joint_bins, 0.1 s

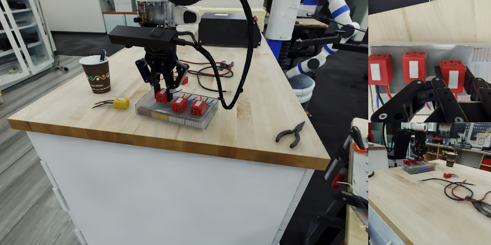R joints 34 27 -14 -100 7 127 96, 610 250 65, 0 0 -100, 98 20 -1, 31. Camera 279 625 312, 48 -68 -56, -82 -58 0

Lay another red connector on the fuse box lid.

128 129 128 128 128 129 128 1
